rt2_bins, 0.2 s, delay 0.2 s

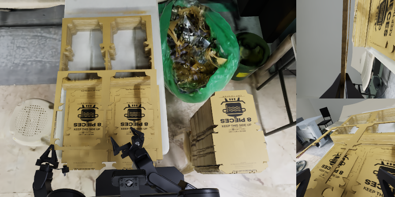R 295 55 218, 83 53 -18, 46 -83 -31, 99. L 265 390 134, 97 -22 6, 5 -7 -100, 5. Camera 80 -48 1324, 32 -2 -95, -4 -100 0

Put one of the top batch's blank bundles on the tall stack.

0 123 116 125 126 112 123 3 151 129 128 127 130 130 255
